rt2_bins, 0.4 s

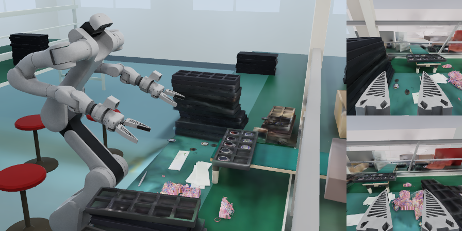R 345 -258 274, 94 -1 -35, -1 -100 -1, 119. L 337 254 269, 93 0 -37, 0 -100 0, 119. Camera 974 -1609 903, -32 88 -34, 94 34 0

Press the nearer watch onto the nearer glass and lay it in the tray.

0 128 128 128 128 128 128 3 123 132 113 127 129 133 23
